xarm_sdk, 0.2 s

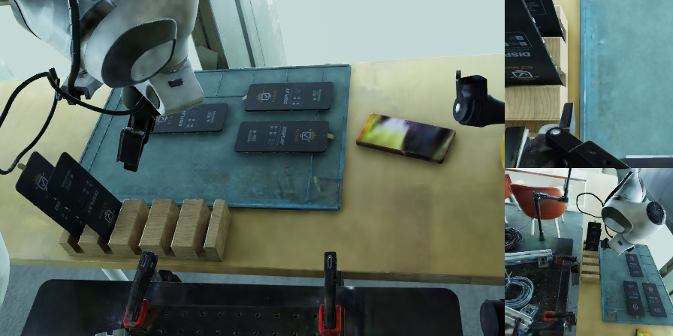R 532 209 94, -7 43 -90, 100 3 -7, 88. Camera -4 -198 714, 61 25 -75, 17 -97 -19
arm.set_servo_cartesian([532.2, 208.9, 94.2, -175.7, -25.8, 89.7])
arm.set_gripper_position(850)

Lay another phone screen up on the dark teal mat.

arm.set_servo_cartesian([489.3, 212.8, 105.2, -177.3, -36.0, 89.7])
